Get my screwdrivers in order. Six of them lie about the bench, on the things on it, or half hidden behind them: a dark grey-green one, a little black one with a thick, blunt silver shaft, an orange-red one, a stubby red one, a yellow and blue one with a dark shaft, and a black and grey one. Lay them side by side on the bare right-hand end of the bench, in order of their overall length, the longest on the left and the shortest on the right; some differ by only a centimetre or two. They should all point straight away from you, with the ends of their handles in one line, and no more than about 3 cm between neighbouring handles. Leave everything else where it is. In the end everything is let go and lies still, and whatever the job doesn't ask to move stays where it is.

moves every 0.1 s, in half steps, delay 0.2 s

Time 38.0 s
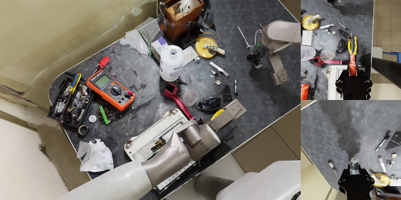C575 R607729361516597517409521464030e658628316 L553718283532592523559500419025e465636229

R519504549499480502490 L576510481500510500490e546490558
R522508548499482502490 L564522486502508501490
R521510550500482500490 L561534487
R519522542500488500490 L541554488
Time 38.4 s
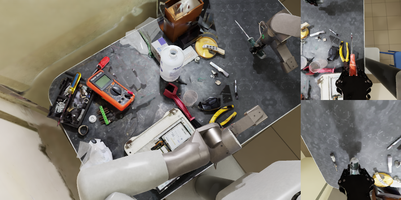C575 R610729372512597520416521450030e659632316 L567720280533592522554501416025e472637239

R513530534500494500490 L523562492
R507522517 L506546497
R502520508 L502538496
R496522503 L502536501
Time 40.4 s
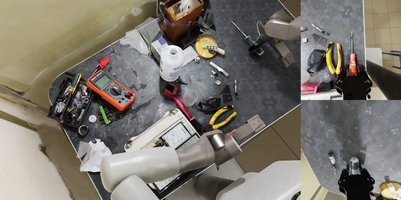C575 R613741379511597521419521445038e654635319 L573743278533592521553500415041e479651245

R499490497 L499482502
R497478496 L500466500
R492464498 L494446506503500499495
R489454499 L486438506503500499495
R482452491501506503500 L460448511
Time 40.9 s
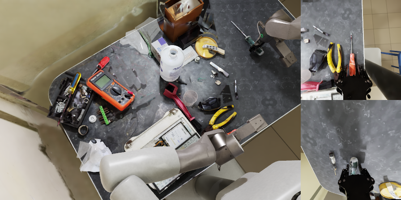C575 R613739378512597520420521444038e655634318 L573737278533592520553499415040e477648244

R478454482501512503500 L441464514503498499500
R473466474502520501500 L425482517504494502500
R470476471504528502500 L424490516504494502500
R473486465502528501500 L424496511502494501500
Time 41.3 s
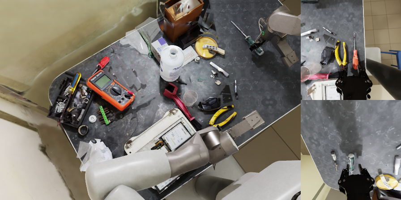C575 R610731374513597519414521452038e656632317 L563729280533592522554501416037e471642237

R476490464502528501500 L423496513502494501500
R476494464502528501500 L423498513502494501500
R474496464501528503500 L423498513504492500500
R472496463501528503500e494502503 L421498512504492500500
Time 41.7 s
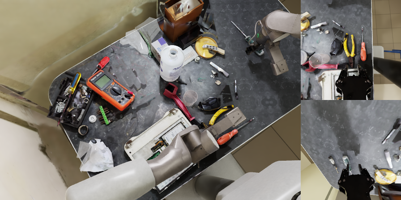C575 R605729366516597517406520473038e655630318 L549729283533591524556502417037e463637227

R473496461502528501500 L422498511502492501500
R470498459501528503500 L423498513502492501500e477496445
R471500457501528503500 L422498515504492502500e480500444
R471498457502528501500 L423498513503490499500
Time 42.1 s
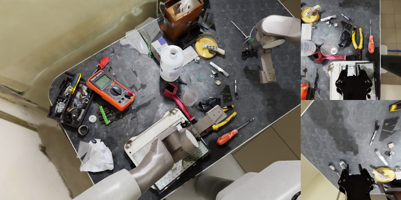C575 R601729358518597513402519494038e653630318 L534728285531591528559504420037e458634217

R467498455502528501500 L424498514503490499500
R467498455501526503500e476484507 L419498516504490502500
R468498454501526503500e476482507 L420496514504490502500
R472496455504526500500 L420496514504490502500
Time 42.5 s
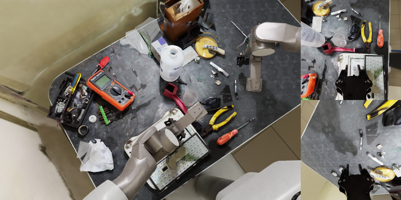C575 R595729349519598510403518515038e650629320 L519728288530590531564505423037e456633207

R470496454504526500500 L422498515505490503500
R469498452504524502500 L423498513506490501500e495508459
R469498452503524504500 L423498513504488500500e494512460
R470498450501522503500e472484506 L422498515504488500500
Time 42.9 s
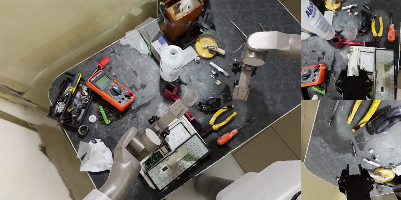C575 R589729340521597509408517535038e646627321 L504727290527589536568509427037e454632200

R471498453504522502500e467482507 L425496517504490500500
R476496456506520501500 L423498518504488502500
R476498451504520500500 L422498519505488503500
R473498449504520502500 L424498519505488503500
